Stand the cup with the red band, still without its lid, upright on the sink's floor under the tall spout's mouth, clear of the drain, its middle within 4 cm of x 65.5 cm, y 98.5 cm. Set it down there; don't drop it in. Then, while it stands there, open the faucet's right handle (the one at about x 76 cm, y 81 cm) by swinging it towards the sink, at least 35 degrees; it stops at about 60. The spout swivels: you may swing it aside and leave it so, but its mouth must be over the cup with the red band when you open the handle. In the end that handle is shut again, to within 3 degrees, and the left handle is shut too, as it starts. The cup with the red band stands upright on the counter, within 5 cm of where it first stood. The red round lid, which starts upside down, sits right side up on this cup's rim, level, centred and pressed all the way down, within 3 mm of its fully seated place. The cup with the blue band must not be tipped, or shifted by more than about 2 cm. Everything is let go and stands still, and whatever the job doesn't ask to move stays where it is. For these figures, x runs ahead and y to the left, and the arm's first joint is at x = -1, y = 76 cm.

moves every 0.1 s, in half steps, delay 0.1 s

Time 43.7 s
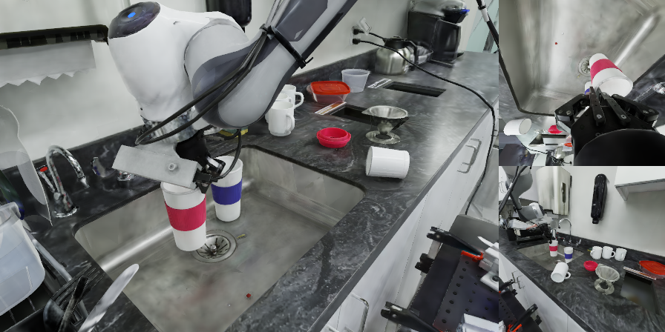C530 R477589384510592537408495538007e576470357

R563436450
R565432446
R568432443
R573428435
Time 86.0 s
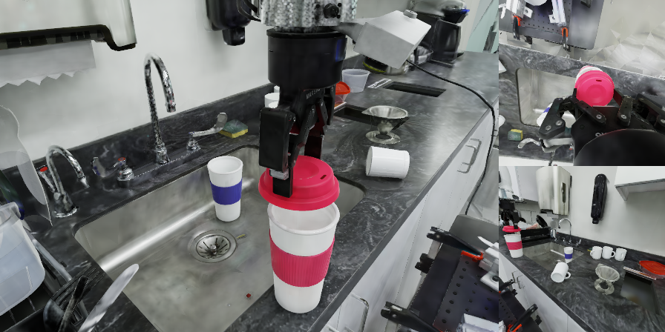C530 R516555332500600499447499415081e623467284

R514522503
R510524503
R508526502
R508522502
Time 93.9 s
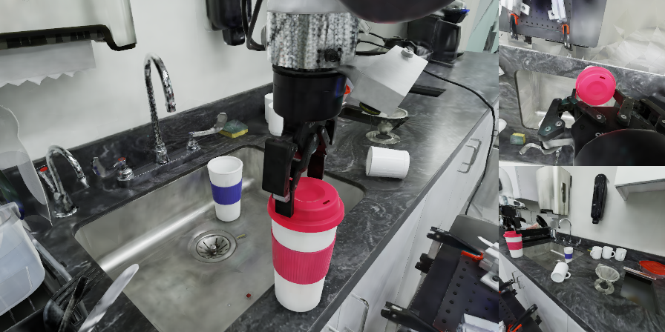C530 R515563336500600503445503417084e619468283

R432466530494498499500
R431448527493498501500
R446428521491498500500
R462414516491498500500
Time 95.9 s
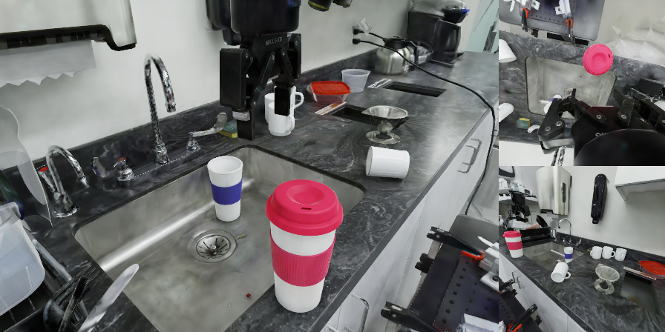C530 R506543345500600499446500416084e613462293

hold
hold
hold
R517510484502508501489
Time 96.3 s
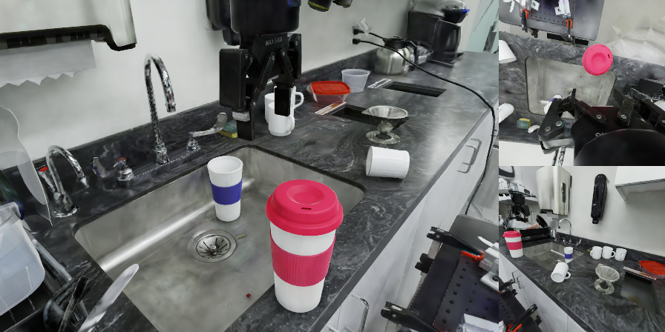C530 R506543345500600499446500416084e613462293

R532520465502514501489
R545532449502518501480
R552538440501522503489
R555542439503524504479
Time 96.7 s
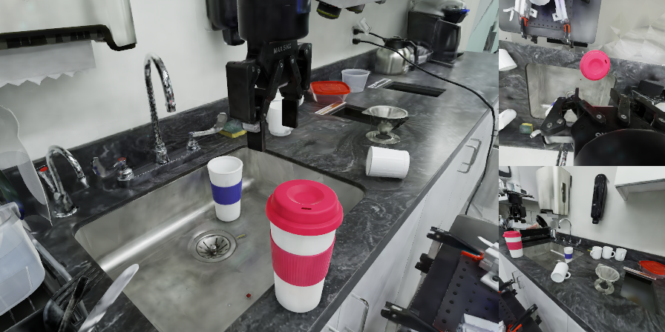C530 R510546339502600499440501420063e617464289

R552540444502524505488
R541532461502518505489
R528534481502512505500
R514538494499508506500
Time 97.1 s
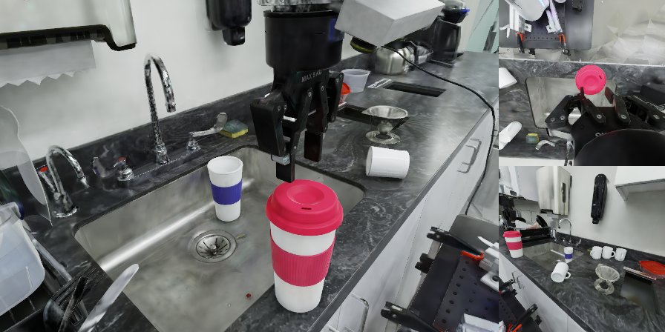C530 R516551331502600501434503425051e623468283

R506534501497506505500e506508492
R499536502497504505500e501502498
R493536501497502505500
R490532497496502507500
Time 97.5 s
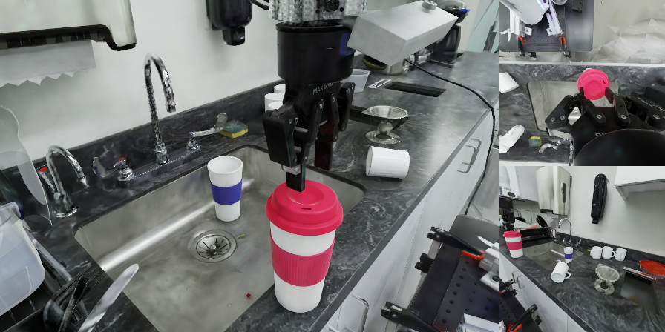C530 R519553332503600501432503426051e625469281

R488532496496502507500
R487532495496502507500
R487532495496500507500
R487532495496500507500
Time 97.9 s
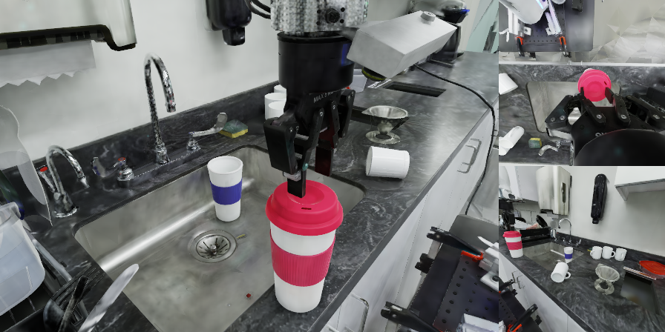C530 R519556332503600501432503427051e625469281

R489530494497500505500
R492528494495500504500
R494528494495502504500
R494528494495502504500
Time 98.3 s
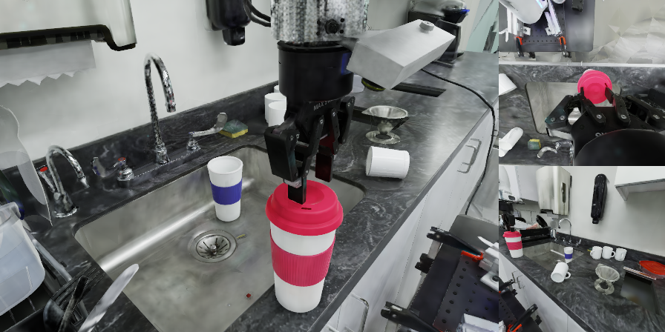C530 R519557332504600501432503427051e624469281

R494526494495502504500
R491522495497502505500
R488520496497502505500
R487518495496500507500
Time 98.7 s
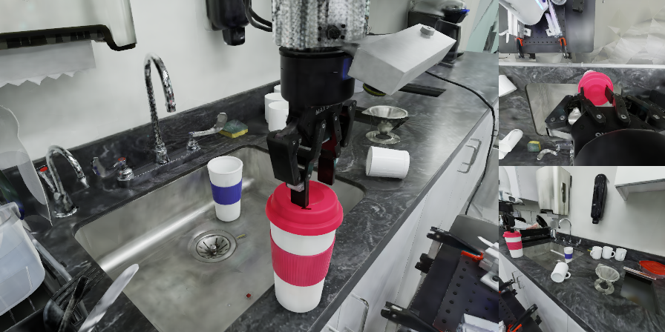C530 R520558331504600501432504427051e624469282

R487518495496500507500
R488518496496500507500
R492516498
R496514498
R499514497
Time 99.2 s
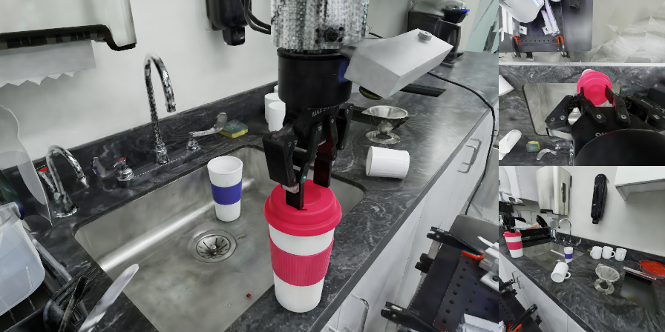C530 R518559331502600500431501427051e624469282

R501514498
R501514498
R501514498
R503514499
R503514499
R503514499
R503514499
R503514499
R498506499
R495496502501498503500
R495478502
R495458502
R494436520
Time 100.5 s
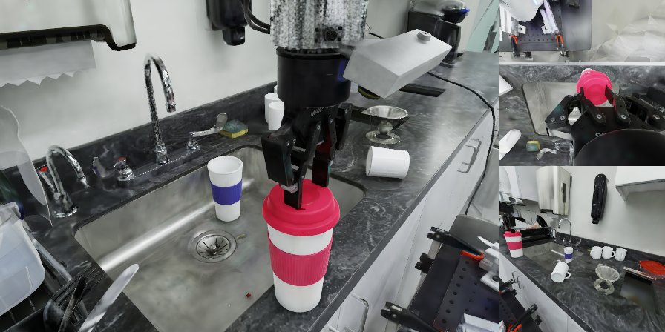C530 R518558331501600500431501427051e624469282

R496418537
R503406567
R507402590
R509426573501496494500
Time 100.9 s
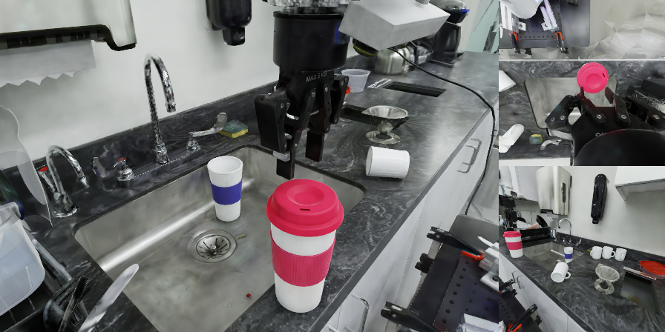C530 R516547338497600501431498428051e624468283

R509452548499496493500
R509474521499496493500
R510482510499496493500
R511482508502496492500e497492510
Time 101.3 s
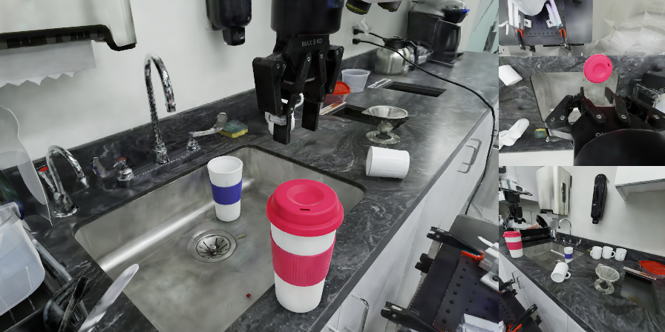C530 R515544343497600500430497428051e622466285

R511482508502496492500
R510484507501496494500
R504490505
R503496504
